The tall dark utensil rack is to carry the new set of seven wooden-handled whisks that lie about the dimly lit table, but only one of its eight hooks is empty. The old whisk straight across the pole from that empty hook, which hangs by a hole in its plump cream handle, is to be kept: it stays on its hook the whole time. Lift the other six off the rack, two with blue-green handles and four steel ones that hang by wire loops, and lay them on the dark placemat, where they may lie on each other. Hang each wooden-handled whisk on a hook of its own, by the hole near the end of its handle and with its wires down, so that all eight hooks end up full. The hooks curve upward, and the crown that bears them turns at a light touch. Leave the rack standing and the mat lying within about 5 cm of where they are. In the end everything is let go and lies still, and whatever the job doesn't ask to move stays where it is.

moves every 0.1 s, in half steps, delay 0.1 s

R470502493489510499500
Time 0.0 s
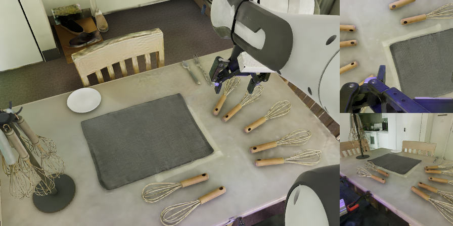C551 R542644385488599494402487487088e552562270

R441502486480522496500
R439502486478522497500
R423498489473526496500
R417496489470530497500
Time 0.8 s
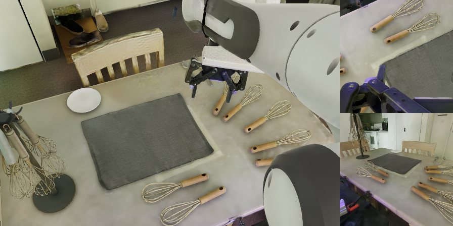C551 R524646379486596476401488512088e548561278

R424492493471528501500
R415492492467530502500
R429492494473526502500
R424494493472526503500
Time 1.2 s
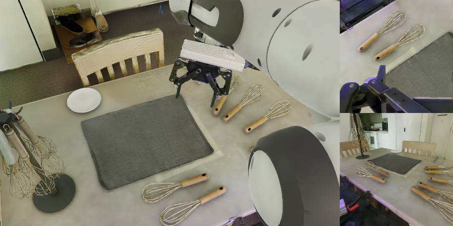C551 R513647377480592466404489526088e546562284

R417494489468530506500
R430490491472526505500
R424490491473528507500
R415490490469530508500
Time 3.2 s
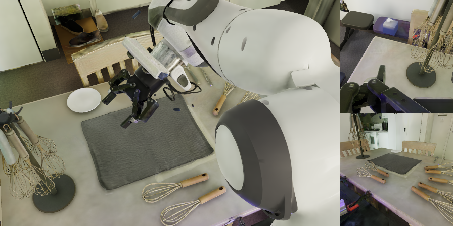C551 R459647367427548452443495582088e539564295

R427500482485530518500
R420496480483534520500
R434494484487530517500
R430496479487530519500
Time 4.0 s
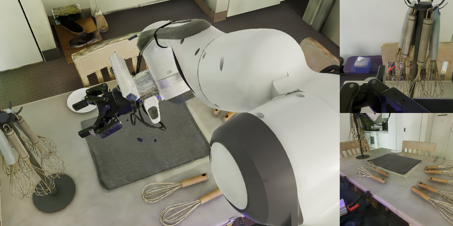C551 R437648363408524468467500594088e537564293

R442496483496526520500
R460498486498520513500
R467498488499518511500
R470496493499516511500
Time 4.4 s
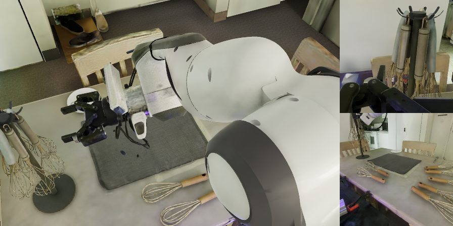C551 R429648361404515477477501597088e535564292

R471494495499516511500
R473496494501514508500
R475498494500512506500
R477500495502512506500
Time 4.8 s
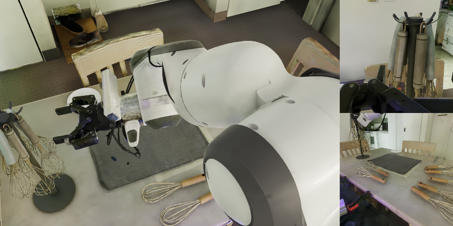C551 R425647360402509483483501598088e535564292

R477500495502510506500
R480502496502510506500
R482502497501508504500
R487504498501508502500
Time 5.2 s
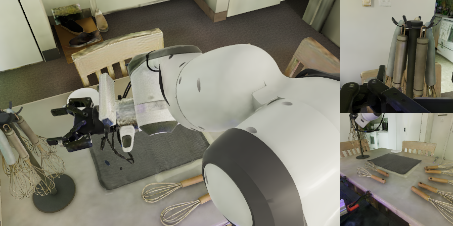C551 R422647360401506486486501599088e534564291

R490504501
R494504500
R494504502
R494504502
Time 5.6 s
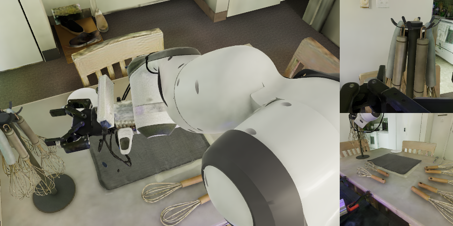C551 R422647359401505487487501599088e534564291

R494502502
R496502499
hold
hold
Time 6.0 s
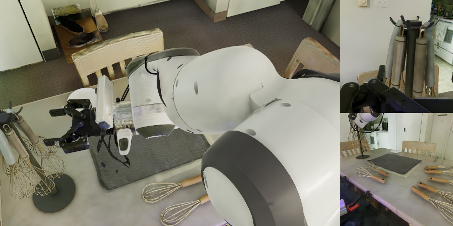C551 R421648360401505489489501599088e534564291

hold
hold
hold
R497510505500494500460
R494522508500490500460
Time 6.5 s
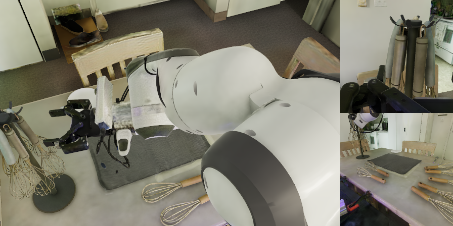C551 R421648360401506489489500599084e533564292

R490534514500484500460
R487542517501480502460
R484542522501478502462
R486544528499476504472
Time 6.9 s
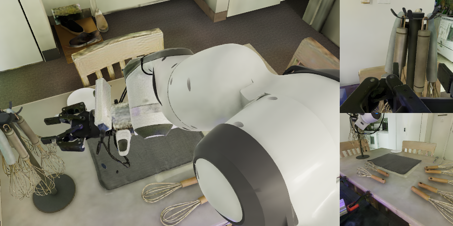C551 R419652360401507484484500599046e531566296

R486544528499478504481
R485542526499480504491
R476534518499484503500
R470524510499488503500
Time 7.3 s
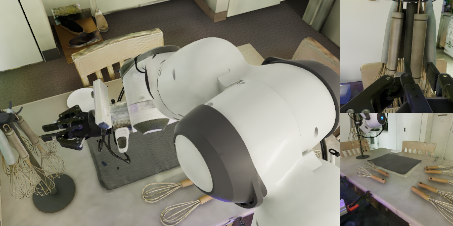C551 R417659363403507479479500598027e527569304

R467514502499490503500
R463506495499490504500
R464502493499492504500
R465500497499494503500
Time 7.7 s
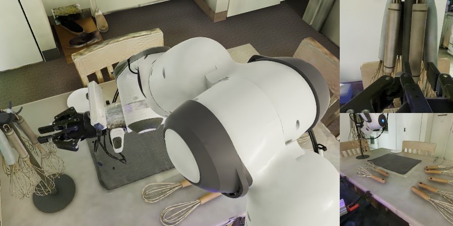C551 R413660362403506476476500597028e524571307

R468500500
R478502505
R479504507
R477504507
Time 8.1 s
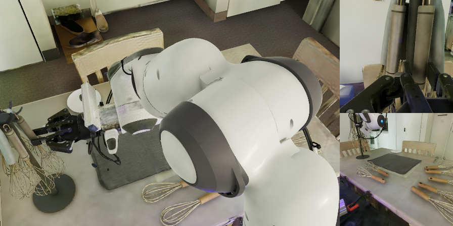C551 R410660361403506475475500597028e523572307

R475504506
R475504506
R479504507
R484504509
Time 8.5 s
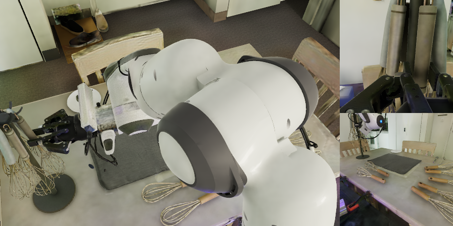C551 R408660360403506475475500597028e522572308

R489504512
R491504511
R492504509
R496504506
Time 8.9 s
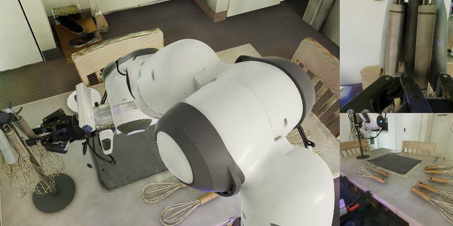C551 R407660361403505475475500597028e521573308

R497502503
hold
hold
R501496497
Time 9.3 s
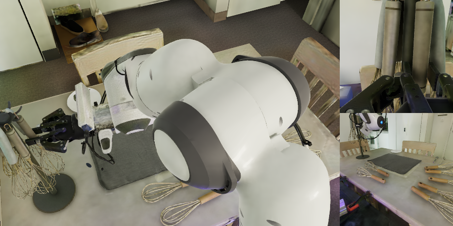C551 R406661362403505475475500597028e521573309

R503498497
R503498497
R503498497
R503498497
R503498497
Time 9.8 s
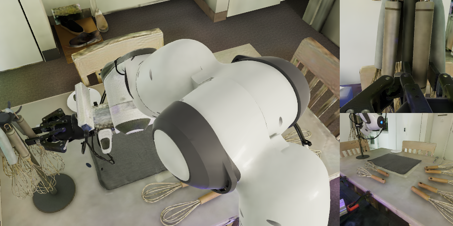C551 R406661362403505475475500597028e520573309

R503498497
R503498497500498500472
R503498497500498500472
R503498497500498500475
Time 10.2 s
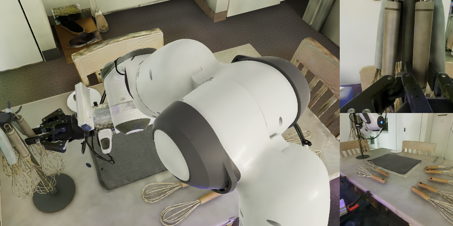C551 R406661362403505475475501597020e520573309

R503498497500498500480
R503498497500498500480
R503498497500498500480
R504498499
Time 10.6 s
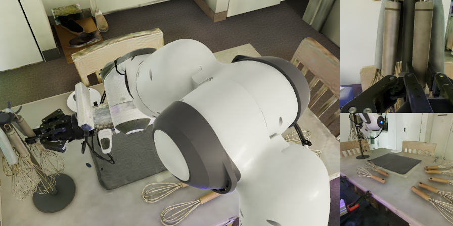C551 R406661362404505474474501597020e521573309

R504498499
hold
hold
hold
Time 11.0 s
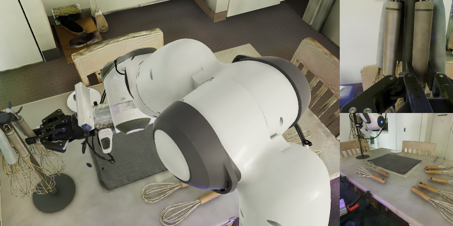C551 R406661361404506474474501596020e521573309

hold
hold
hold
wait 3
R504498505504490494490
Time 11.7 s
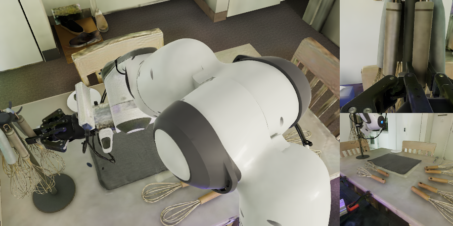C551 R406661361404505474474501596020e521573309

R509496510509480489490
R512492517514472485490
R513490525516468484490
R509490533516468484490
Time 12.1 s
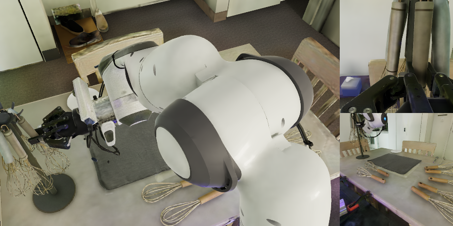C551 R409660362408513463462498592020e521573310

R505494534516466484490
R497502537516466484490
R491508537517464486490
R483510539517464486490
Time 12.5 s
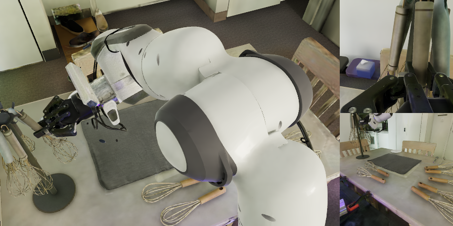C551 R412657364418525449446494584020e521575313

R481510540519464487490
R478508543519464487490
R476506542520464489490
R471506541520464489490
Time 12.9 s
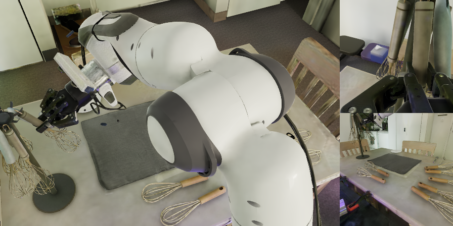C551 R412657368430535438432491572020e517580318

R469506542522464491490
R466506538522462491490
R464504537525462492490
R468502538517472494490
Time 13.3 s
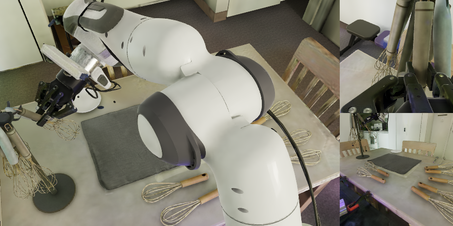C551 R411656371443545431420487558020e513586324

R475502540512484498490
R481498540506492500490
R489492537503494501490
R492480540
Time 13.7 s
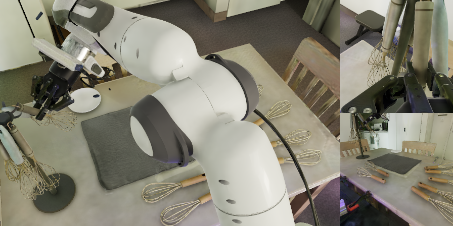C551 R410655376448549430416486553020e511591328

R493470544
R498470545
R500478540
R500486534
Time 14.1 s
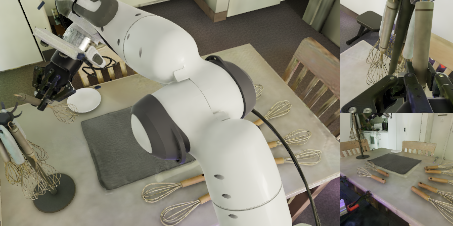C551 R411650381448549430416486552020e511594331

R499492528
R495496525
R494496521
R496496520
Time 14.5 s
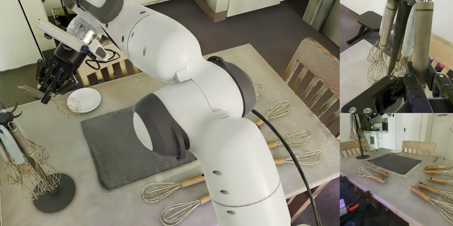C551 R413648384448549429416487552020e511596333

R496494520
R495496516
R492500513
R488502508
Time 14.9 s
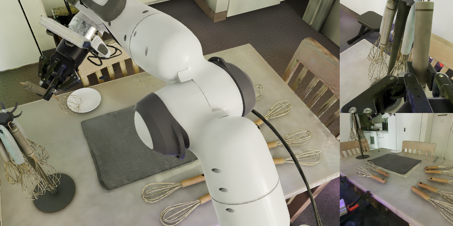C551 R414647386449549429416487552020e511598334

R487504506
R487504504
R487504504
R487504504
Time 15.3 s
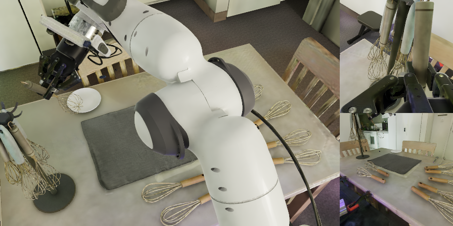C551 R414647386449549429416486552020e511599334

R489504504
R492502501
R496500501
hold
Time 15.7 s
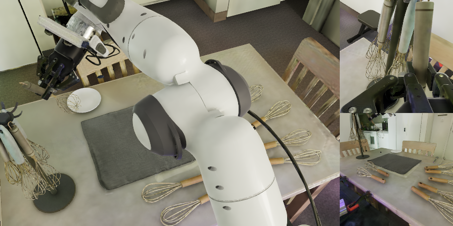C551 R413648386449549429415486551020e510600335

hold
hold
hold
hold
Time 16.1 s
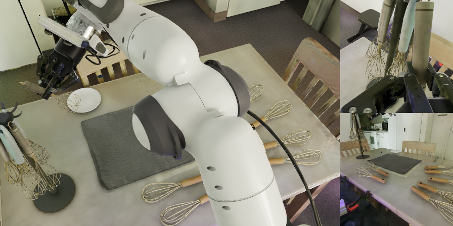C551 R413648387449549429415485551020e510601335

R499498496
R499498496
R499498496
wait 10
R513504527507506496490
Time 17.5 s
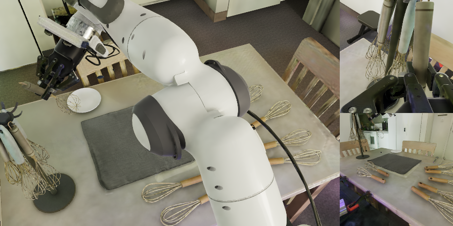C551 R413648386449549429415486551020e510600335

R524512555512510492490
R530516572515512489490
R535534581520516483490
R537550582525518479490
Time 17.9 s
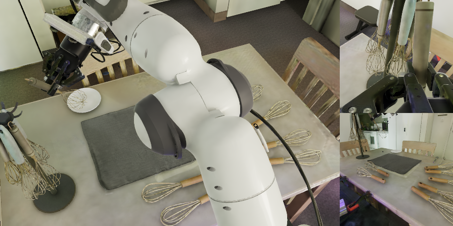C551 R417649393447553434417487555020e511600335

R535558575526518477490
R536566566526518477490
R538572559527518474490
R537570549525518475490
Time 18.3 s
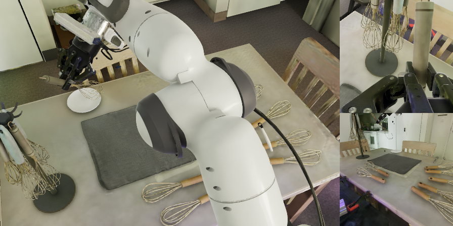C551 R423657404447565445422488561020e512599335

R540574544525518473490
R543578541525518473490
R542574537523518474490
R543578536522518472490
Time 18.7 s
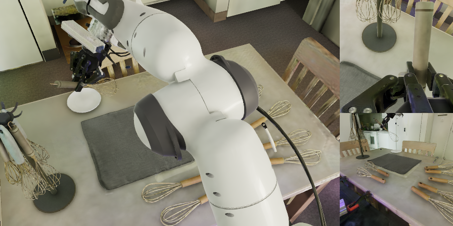C551 R429667411451576458427490568020e511595332

R544578538522518472490
R542574537520516472490
R542574537520516472490
R543576541522518470490
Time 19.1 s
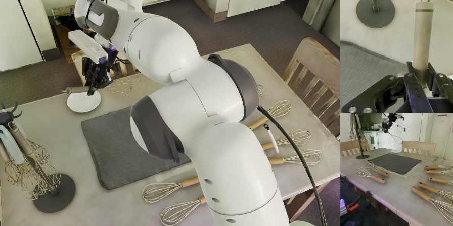C551 R435678417457585469433493574020e510593329

R540572538520516470490
R538574540520516470490
R539576542519516468490
R537574543520516470490
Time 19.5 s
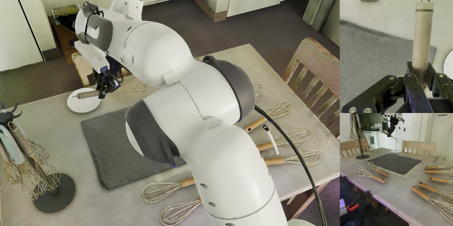C551 R442687423466592480440495580020e508593328

R536580545519516468490
R535586550519516467490
R531584549517514467490
R529590549517514467490
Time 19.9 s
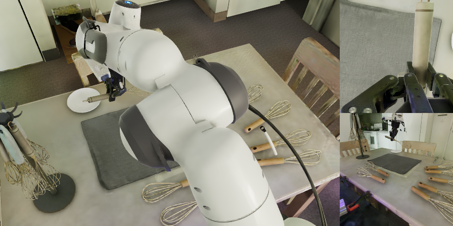C551 R449697428477597489448497585020e505595328

R527596550518514465490
R522590549517512467490
R516596548516512465490
R511600547516514465490
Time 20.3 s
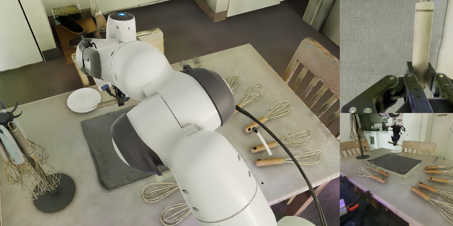C551 R456708432490599495456500590020e501601328

R507596546516512465490
R499596540514508472490
R490588535512502479490
R487580532510498484490
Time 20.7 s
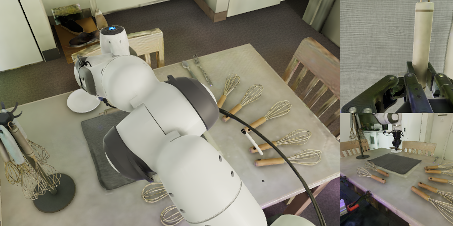C551 R458720434502600499464502593020e496608330

R488568529508496487490
R488558527507496489490
R487550525508496491490
R487544523508496491490
